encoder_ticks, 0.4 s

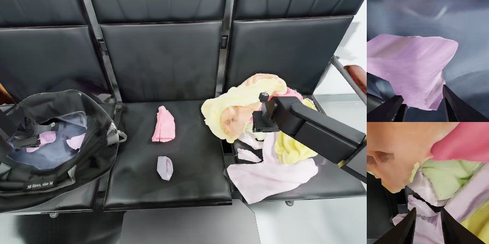R joints -29 39 55 -88 -57 -38 71, 513 -266 114, 7 1 -100, 1 -100 -1, 35. L joints 48 -37 -70 3 -20 -43 6, 502 643 50, 5 33 -94, -91 -37 -18, 47. Torso joints 153. Base. Camera 219 24 670, 51 0 -86, 0 -100 0
1717,2495,2677,1043,1405,1620,2857,35,2598,1628,1251,2083,1819,1557,2113,47,153,0,0,2048

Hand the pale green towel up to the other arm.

1699,2508,2696,1026,1384,1600,2856,36,2603,1629,1251,2064,1798,1565,2137,3,159,0,0,2048
